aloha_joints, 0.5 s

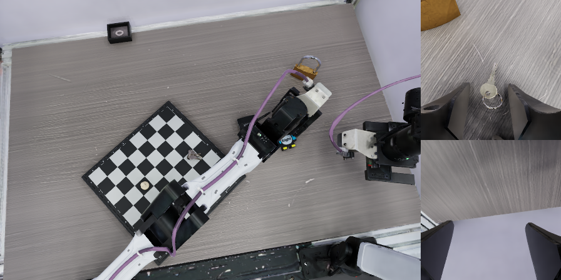R joints -25 86 61 -65 4 -100, 213 -454 94, -3 -7 -100, 97 -26 -1, 86. L joints -57 161 137 -3 1 0, 394 -296 19, 48 -75 -46, -84 -54 0, 44. Camera 152 0 755, 26 -4 -96, -16 -99 0
[-0.994, 2.811, 2.384, -0.049, 0.010, 0.008, 0.51, -0.439, 1.497, 1.062, -1.130, 0.068, -1.738, 0.99]

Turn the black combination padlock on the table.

[-1.007, 2.628, 2.221, -0.114, -0.088, -0.081, 0.51, -0.439, 1.497, 1.062, -1.130, 0.068, -1.738, 1.00]
